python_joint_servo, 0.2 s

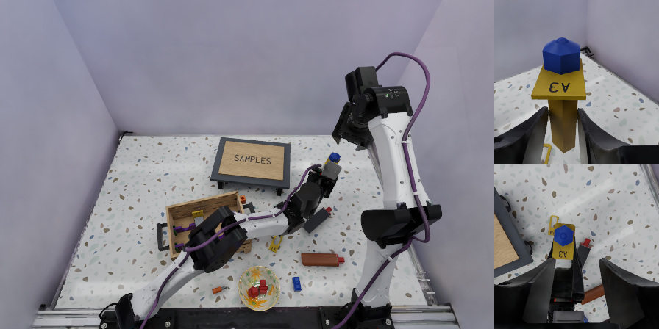R joints 7 116 145 -89 21 31, 418 -297 312, 50 -28 -82, -49 -87 0, 50. L joints -61 148 113 40 -26 5, 419 -269 165, 83 -56 8, -56 -83 -4, 30. Camera -110 21 871, 62 -2 -78, -2 -100 2
right.servo_j([0.125, 2.019, 2.529, -1.557, 0.361, 0.535])
right.gripper.move(0.050)
left.servo_j([-1.057, 2.577, 1.966, 0.705, -0.456, 0.081])
left.gripper.move(0.030)

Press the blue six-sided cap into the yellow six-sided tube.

right.servo_j([0.040, 1.888, 2.358, -1.580, 0.233, -0.005])
right.gripper.move(0.062)
left.servo_j([-0.973, 2.373, 1.914, 0.173, -0.352, -0.120])
left.gripper.move(0.000)
